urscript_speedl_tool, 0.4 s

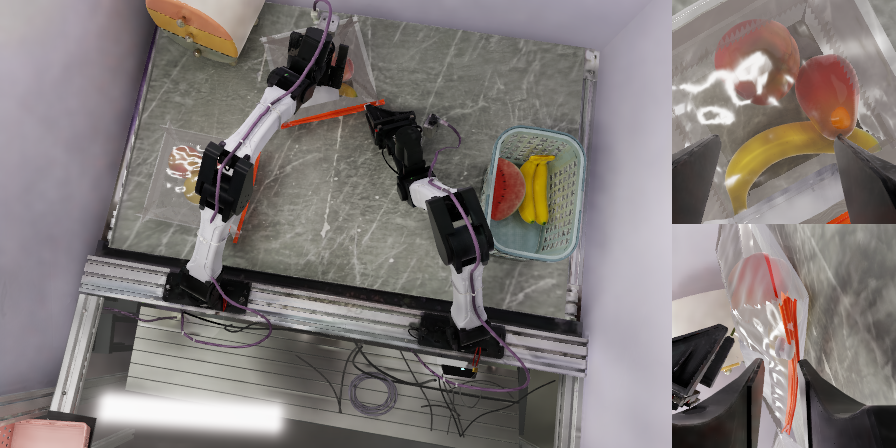R 94 1316 542, -25 32 91, 8 95 -31, 26. L -34 1269 640, 20 68 71, 96 0 -27, 82. Camera 1371, 0 98 20, 100 0 0

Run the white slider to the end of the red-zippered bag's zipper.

speedl(in_tool([0.001, 0.003, -0.001, 0.00, 0.00, 0.00]), a=5) # right
rq_move(183) # right
speedl(in_tool([-0.001, -0.001, -0.001, 0.00, 0.01, 0.00]), a=5) # left
rq_move(22) # left
